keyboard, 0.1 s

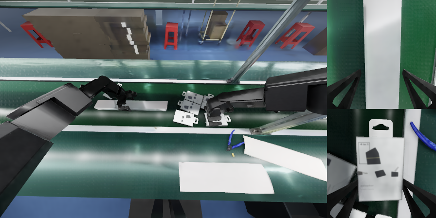R 324 561 255, 34 94 -3, 2 -4 -100, 94. L -233 556 364, 34 94 -1, 0 -1 -100, 98. Base. Camera 588, 0 86 51, 100 0 0

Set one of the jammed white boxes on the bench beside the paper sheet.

R> d2 r5 s4 e3 l1 x2 L> a1 r10 s1 z2
